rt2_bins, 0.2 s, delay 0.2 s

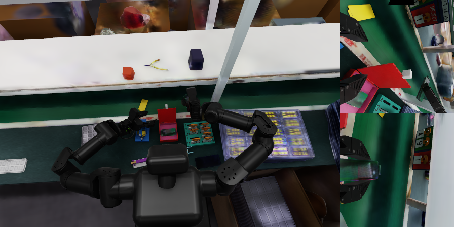R 557 -159 188, 72 8 -69, 14 -99 3, 49. L 480 96 120, 56 -60 -58, -73 -68 1, 75. Camera -108 -19 1274, 47 -1 -89, -6 -100 -2

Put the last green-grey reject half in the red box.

0 107 149 128 125 134 181 183 160 153 119 134 135 167 75
